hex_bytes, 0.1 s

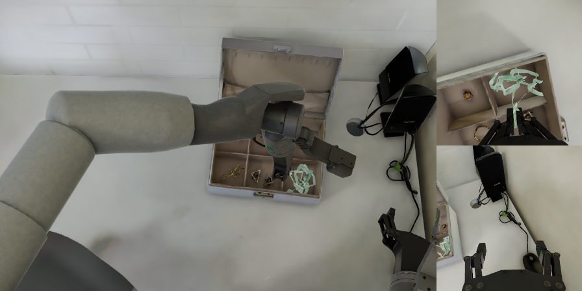R 328 906 165, 32 59 75, 92 0 -39, 72. L 139 1070 306, 18 98 -8, -32 -2 -95, 5. Camera 1119, 0 95 32, 100 0 0

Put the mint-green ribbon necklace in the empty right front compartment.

8008008008008008000008427FB7E880A7FE800FC9
